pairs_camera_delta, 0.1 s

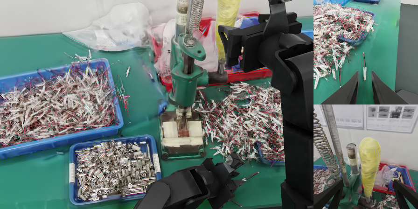R 155 -142 622, -35 -58 74, 93 -30 21, 80. L 192 177 818, 79 1 61, 41 74 -54, 21. Camera 803, 0 -58 -81

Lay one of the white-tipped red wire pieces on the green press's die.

R: rotation rx=-0.1 ry=-0.1 rz=+0.1 grip=-1 | L: position x=+10 y=+2 z=+9 rotation rx=-0.1 ry=-0.3 rz=+0.4 grip=-1
